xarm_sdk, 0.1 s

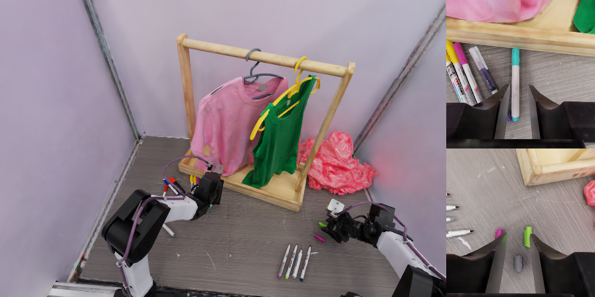R 282 -303 78, 55 59 -59, 82 -53 24, 32. L 404 121 47, 78 -17 -60, -20 -98 1, 28. Camera -104 59 864, 68 4 -73, 7 -100 1
right.set_servo_cartesian([282.4, -302.9, 78.3, 158.2, -50.3, 74.4])
right.set_gripper_position(298)
left.set_servo_cartesian([403.7, 121.2, 47.2, 178.9, -53.3, -10.9])
left.set_gripper_position(262)

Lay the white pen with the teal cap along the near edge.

right.set_servo_cartesian([282.5, -302.8, 78.4, 158.2, -50.4, 74.4])
right.set_gripper_position(305)
left.set_servo_cartesian([402.5, 127.8, 30.5, 180.1, -50.8, -11.0])
left.set_gripper_position(267)
